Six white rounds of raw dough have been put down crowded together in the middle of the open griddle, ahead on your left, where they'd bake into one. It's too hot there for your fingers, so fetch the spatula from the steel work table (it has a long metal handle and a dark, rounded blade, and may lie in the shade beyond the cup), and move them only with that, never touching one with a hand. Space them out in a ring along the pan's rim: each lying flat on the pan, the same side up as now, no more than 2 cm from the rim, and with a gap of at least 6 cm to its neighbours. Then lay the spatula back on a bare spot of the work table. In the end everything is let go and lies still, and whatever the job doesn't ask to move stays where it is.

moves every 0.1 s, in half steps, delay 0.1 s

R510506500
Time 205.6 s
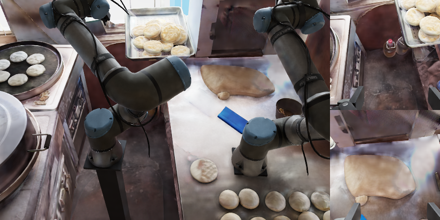C545 R615665533502586550600500496087 L428666549502587549600501494088

R520514499
R549534500496500499500
R569550501492500497500
R595576499485498495494
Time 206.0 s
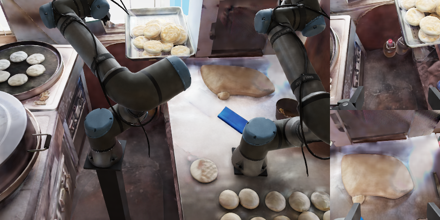C545 R621668533502587550600500496087 L428666549502587549600501494088

R604592499481498493494
R610608498473498492483
R608612499471498491489
R604618499467496491479
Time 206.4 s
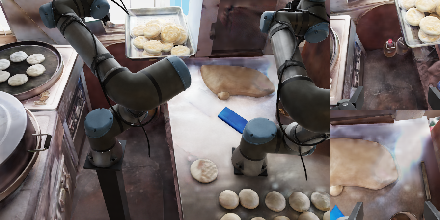C545 R639685533506592538600495498076 L428666549502587549600501494088

R600622498467496489489
R596624497465498488479
R594626497467498489489
R590630496471498491479
